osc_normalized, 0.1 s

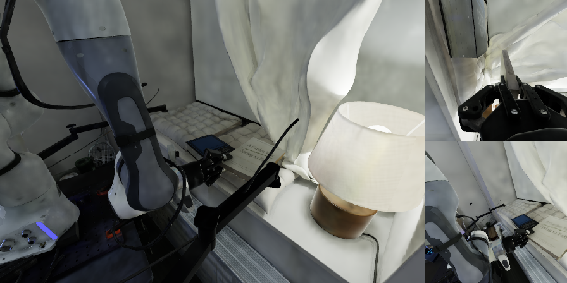R 518 -161 159, 100 3 -3, 3 -2 100, 22. Camera 205 -550 537, 47 71 -52, 84 -55 0

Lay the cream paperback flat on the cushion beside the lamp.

[0.008, -0.002, -0.050, 0.000, 0.000, 0.000, 1.00]
